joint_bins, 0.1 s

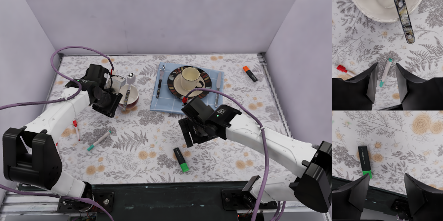R joints 46 80 61 -51 8 25, 203 -111 109, 35 13 -93, 34 -94 -1, 64. L joints -12 91 70 -46 3 15, 330 235 105, 37 -14 -92, -45 -89 -5, 32. Camera -101 15 831, 52 -2 -86, -2 -100 1

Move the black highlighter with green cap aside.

132 139 132 126 124 133 156 125 129 129 136 124 119 91
